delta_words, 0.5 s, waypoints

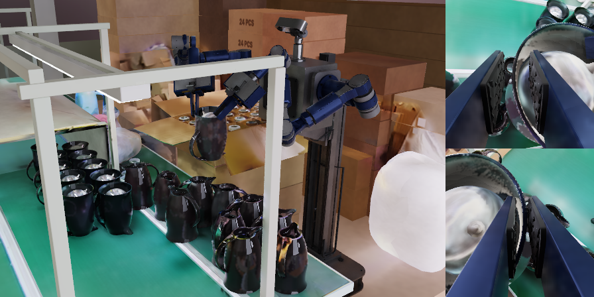R -105 462 1657, 4 78 -63, -97 18 17, 8. L -13 451 1593, -69 71 -18, -49 -26 83, 18. Camera 946, 0 34 94, 100 0 0

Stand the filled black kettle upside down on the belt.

R right 1 up 1 tipaway 0 close 8 L left 4 down 12 tipaway 0 close 18
